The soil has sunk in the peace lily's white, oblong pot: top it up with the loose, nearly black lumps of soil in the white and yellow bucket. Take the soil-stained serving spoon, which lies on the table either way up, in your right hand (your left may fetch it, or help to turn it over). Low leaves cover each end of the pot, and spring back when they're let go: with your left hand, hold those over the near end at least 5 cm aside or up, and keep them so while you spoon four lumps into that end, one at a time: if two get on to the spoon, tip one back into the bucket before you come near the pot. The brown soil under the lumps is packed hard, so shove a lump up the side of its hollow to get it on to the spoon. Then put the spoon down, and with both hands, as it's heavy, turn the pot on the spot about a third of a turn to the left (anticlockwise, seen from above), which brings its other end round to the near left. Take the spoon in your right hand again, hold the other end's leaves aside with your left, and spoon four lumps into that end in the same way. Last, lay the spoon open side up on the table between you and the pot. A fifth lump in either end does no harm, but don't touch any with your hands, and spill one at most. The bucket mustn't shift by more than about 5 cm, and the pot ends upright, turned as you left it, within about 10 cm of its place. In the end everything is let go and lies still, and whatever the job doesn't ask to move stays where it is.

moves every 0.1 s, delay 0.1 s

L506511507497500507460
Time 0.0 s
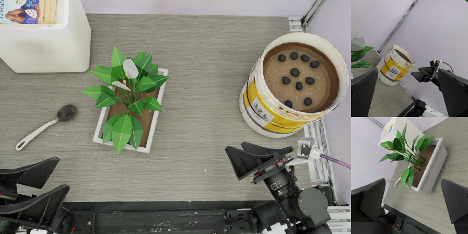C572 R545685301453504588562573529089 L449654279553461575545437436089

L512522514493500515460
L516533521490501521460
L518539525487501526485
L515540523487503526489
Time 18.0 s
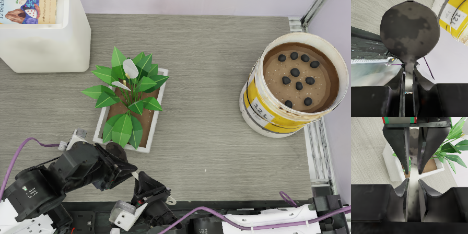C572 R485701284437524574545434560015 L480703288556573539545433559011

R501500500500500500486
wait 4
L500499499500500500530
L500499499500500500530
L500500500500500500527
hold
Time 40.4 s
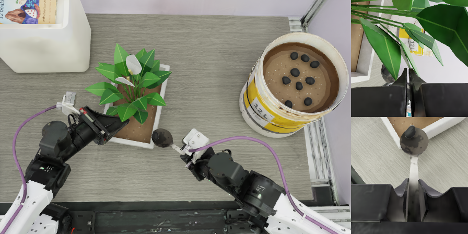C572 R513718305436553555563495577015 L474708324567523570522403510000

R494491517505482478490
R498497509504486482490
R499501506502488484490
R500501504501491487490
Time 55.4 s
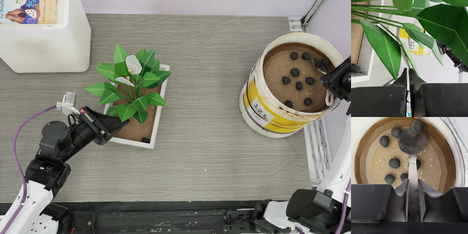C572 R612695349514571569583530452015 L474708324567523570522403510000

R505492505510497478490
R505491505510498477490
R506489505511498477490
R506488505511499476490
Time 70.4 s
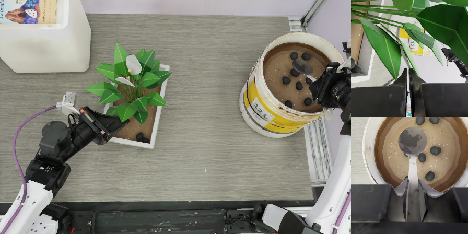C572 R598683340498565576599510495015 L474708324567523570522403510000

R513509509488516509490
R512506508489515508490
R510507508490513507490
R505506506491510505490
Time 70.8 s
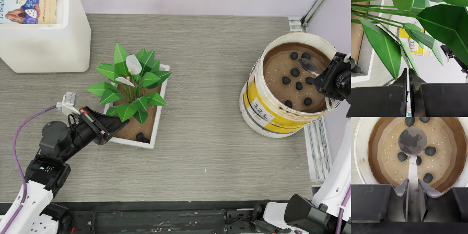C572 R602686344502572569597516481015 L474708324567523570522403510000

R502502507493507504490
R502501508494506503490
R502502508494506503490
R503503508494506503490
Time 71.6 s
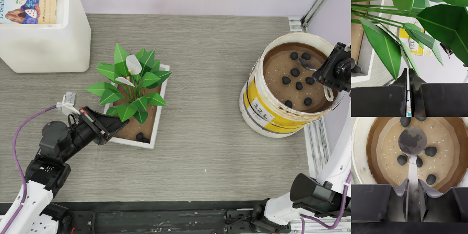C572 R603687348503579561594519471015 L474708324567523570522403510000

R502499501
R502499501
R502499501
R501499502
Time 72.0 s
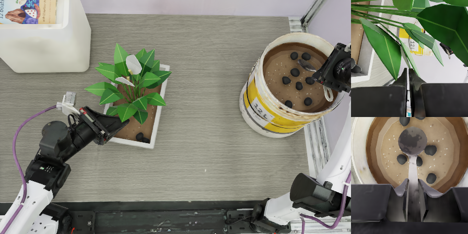C572 R603687347503579561593520470015 L474708324567523570522403510000

hold
hold
hold
hold
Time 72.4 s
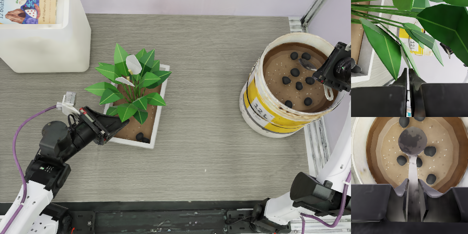C572 R603687348503579561593520469015 L474708324567523570522403510000

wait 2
R502508502498500501490
R504515504496500502490
R504516505496500501490
R504516504497500501490
R504514502
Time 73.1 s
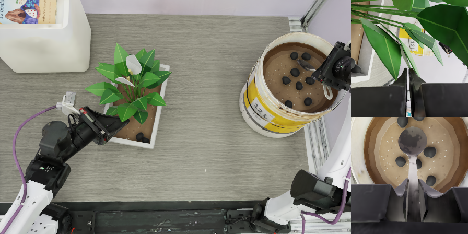C572 R603689349503581559593520469015 L474708324567523570522403510000

R503512501
R505508505503500498490
R507504508506501497490
R507504507507501497490
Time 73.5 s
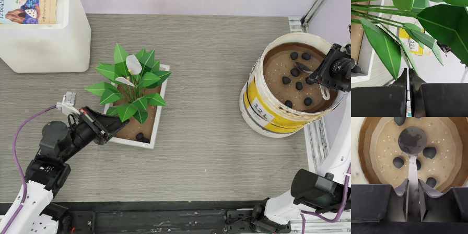C572 R604694350502582557593520468015 L474708324567523570522403510000

R507504507507500497490
R506502506505500497490
R507501506503500498490
R508499506
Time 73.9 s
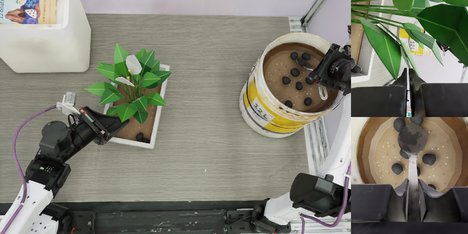C572 R604695352503580560593520469015 L474708324567523570522403510000

R508499508
R509498511
R510497512
R510497511
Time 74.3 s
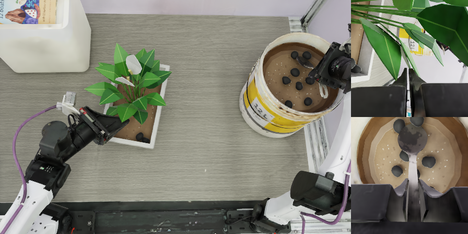C572 R605695353503580560593520469015 L474708324567523570522403510000

R509497509
R509496510503500498490
R510495511504500497490
R511494512506500496490
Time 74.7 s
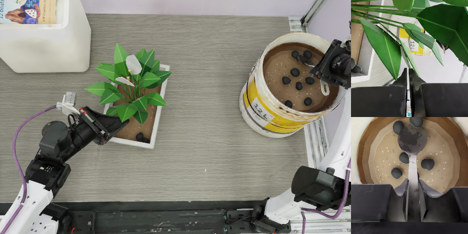C572 R606695354503581559593519468015 L474708324567523570522403510000

R511493513507500495490
R512491515509499494490
R512490516510499494490
R510491513512498492490
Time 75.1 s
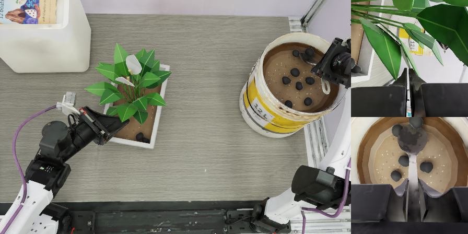C572 R607694356505579561593518469015 L474708324567523570522403510000

R508493508513498490490
R506495504514497488490
R505494504515497487490
R505491504516497486490
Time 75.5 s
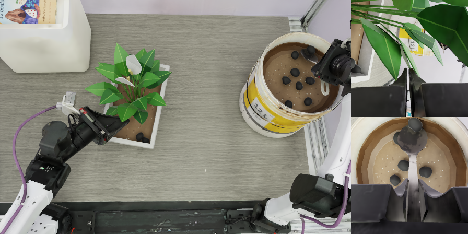C572 R607695356507574567594517471015 L474708324567523570522403510000

R505489505516497485490
R505487505519497484490
R505485504521497482490
R504485503523497481490
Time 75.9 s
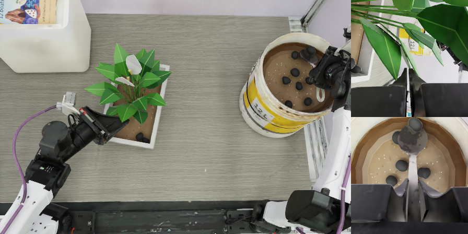C572 R606697355512567573596511474015 L474708324567523570522403510000

R504483503524497480490
R502481501524498482490
R502480500523499485490
R503479502519499488490
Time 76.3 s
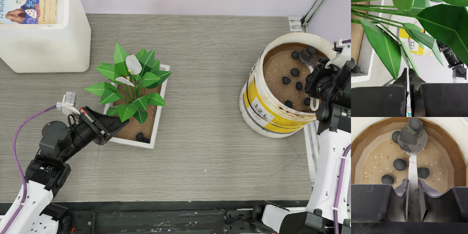C572 R605699352517555582597502478015 L474708324567523570522403510000

R503478502516500491490
R502479501513500493490
R500484497511500495490
R499486494510500496490
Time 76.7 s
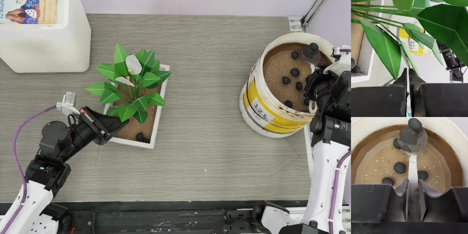C572 R605697352520545587598500478015 L474708324567523570522403510000

R499487493510500497490
R500487496509500497490
R501489499507500497490
R502489501506500498490
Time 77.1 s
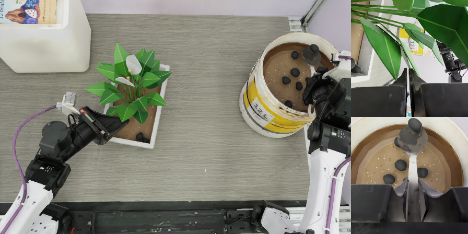C572 R604696350520541589598499478015 L474708324567523570522403510000

R502491501506500498490
R501491501506500498490
R502491501506500498490
R501491501505500498490
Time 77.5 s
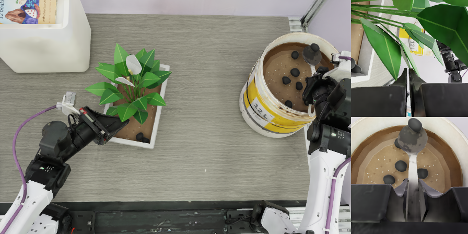C572 R604696350520540589598499478015 L474708324567523570522403511000

R501492501504500498490
R502495501
hold
R501502499
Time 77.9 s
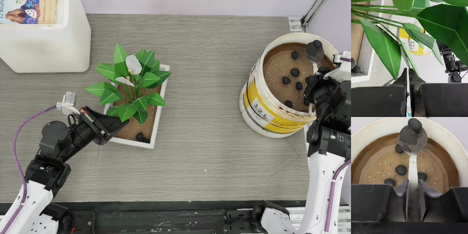C572 R604693350521536591598498478015 L474708324567523570522403511000

R501503499
R501502499
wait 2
R490495490499496503490
R480488480498491506490
R472482470497487508490
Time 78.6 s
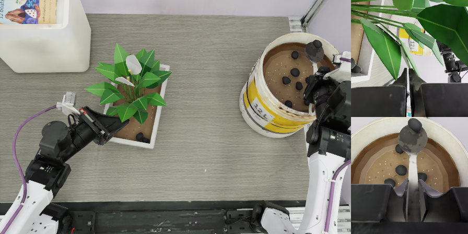C572 R604693350520536591598499479015 L474708324567523570522403511000

R475483475498488507490
R470483475499488505490
R464489475499488504490
R462493474499489503490
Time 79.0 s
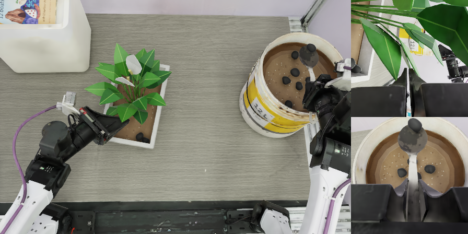C572 R598688342511536593599503487015 L474708324567523570522403511000

R457495472500488502490
R453501473499488502490
R455510475497489503490
R456516476496490503490
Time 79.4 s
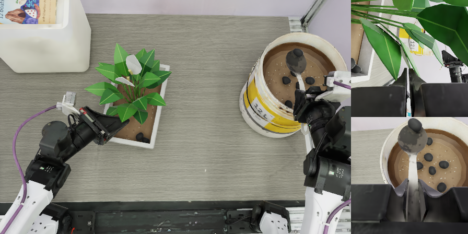C572 R586683334500531595600503499015 L474708324567523570522403511000

R459519477495491503490
R463519477495493502490
R464520478496494502490
R466522479496495502490
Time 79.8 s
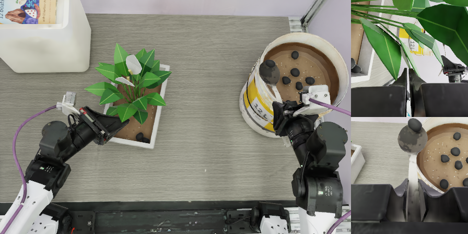C572 R572685327487530595599503513015 L474708324567523570522403511000

R468523481496496502490
R469524482496496502490
R470525483496497502490
R471526483496497502490
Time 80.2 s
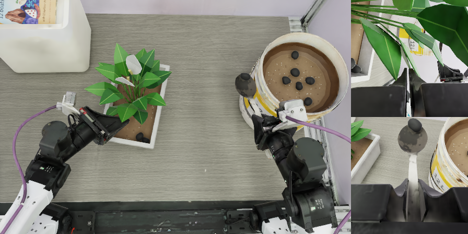C572 R557691319474530592597504526015 L474708324567523570522403511000

R471524484497497502490
R471522485498497502490
R470521486499497502490
R480514493
